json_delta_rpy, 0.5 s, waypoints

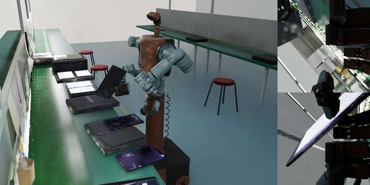R 347 22 213, 47 42 78, 10 -90 42, 7, tips -72 -81 100, -70 -102 106, -42 -97 92, -14 -82 62, 5 -92 52. L 244 311 156, 90 -30 33, 41 24 -88, 42, tips -74 77 106, -78 129 113, -55 141 112, -12 83 63, 8 92 53. Base. Camera 908 1846 858, -36 -87 -34, -92 38 0

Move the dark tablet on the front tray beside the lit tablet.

{"right": {"grip": 0.00, "thumb": {"thumb_x": 0.3, "thumb_y": -0.1, "thumb_z": -0.2}, "middle": {"middle_x": 0.0, "middle_y": 0.1, "middle_z": -0.1}, "ring": {"ring_x": 0.0, "ring_y": 0.1, "ring_z": -0.3}, "little": {"little_x": 0.0, "little_y": 0.0, "little_z": -0.1}}, "left": {"position": {"x": -0.1, "y": 0.0, "z": -0.1}, "rotation": {"roll": 0.0, "pitch": 0.1, "yaw": -0.1}, "grip": 0.30, "thumb": {"thumb_x": -0.4, "thumb_y": 0.5, "thumb_z": -0.3}, "index": {"index_x": -0.3, "index_y": 0.8, "index_z": 0.2}, "middle": {"middle_x": 0.0, "middle_y": -0.1, "middle_z": 0.0}, "ring": {"ring_x": 0.0, "ring_y": 0.2, "ring_z": 0.4}, "little": {"little_x": 0.0, "little_y": 0.1, "little_z": 0.3}}, "base": {"forward": -17.5, "left": -16.4, "turn_left": 0.2}}
